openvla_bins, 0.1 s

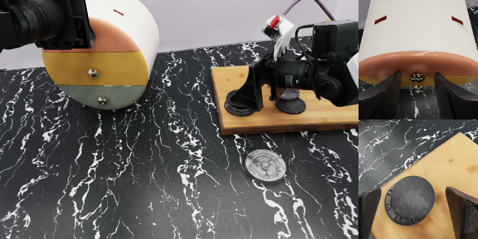R 154 -78 596, -74 -17 65, 62 -54 56, 88. L -195 -168 497, 11 -45 88, 99 3 -11, 46. Camera 433, -6 -73 -68

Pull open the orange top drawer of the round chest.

128 128 128 128 128 128 255 128 128 128 128 128 128 130
